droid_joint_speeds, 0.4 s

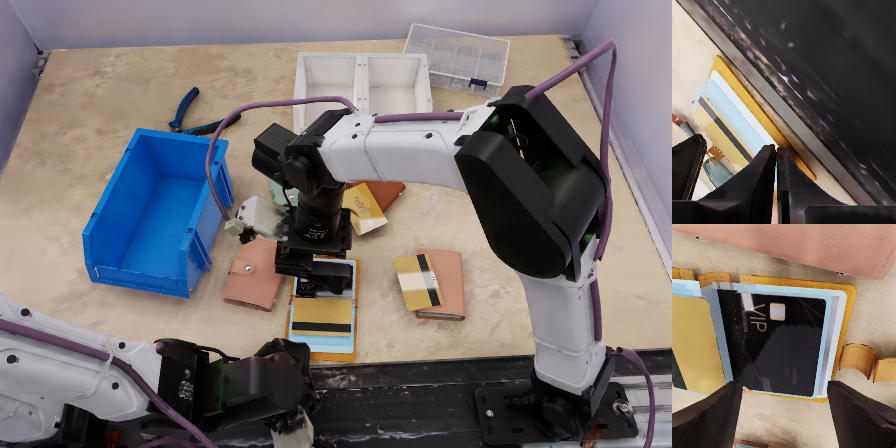R joints 50 118 83 -55 -11 -36, 216 -24 31, -14 14 -98, 99 -6 -15, 59. L joints -88 84 21 11 -19 69, 92 24 16, 32 -57 -76, -37 66 -65, 0. Camera -119 -15 702, 53 -2 -85, -4 -100 0

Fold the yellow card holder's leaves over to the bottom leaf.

[0.03, -0.02, -0.05, 0.03, 0.00, 0.03, 0.29, 0.00, 0.00, 0.00, 0.00, 0.00, 0.00, 1.00]
